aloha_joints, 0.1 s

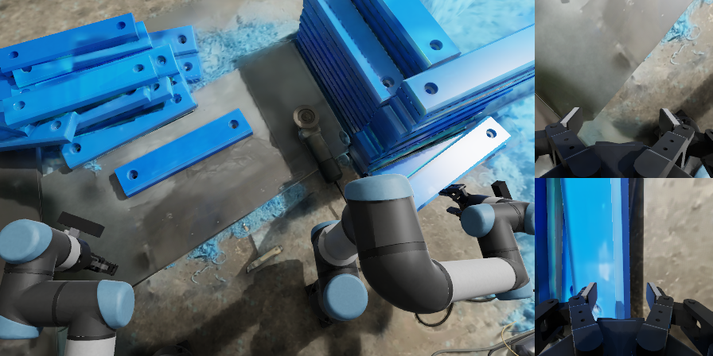R joints -286 -88 121 -110 -64 -29, 126 -711 118, 47 8 -88, -86 -16 -48, 56. L joints -204 -118 113 -84 -90 18, 318 279 306, -2 1 -100, -67 -74 1, 85. Camera 66 -71 1209, 30 -13 -94, -39 -92 0
[-3.554, -2.051, 1.974, -1.470, -1.567, 0.317, 1.00, -4.986, -1.534, 2.116, -1.922, -1.124, -0.513, 0.65]

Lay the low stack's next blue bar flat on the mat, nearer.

[-3.554, -2.051, 1.974, -1.470, -1.567, 0.317, 1.00, -5.091, -1.324, 1.974, -1.706, -0.882, -0.734, 0.65]
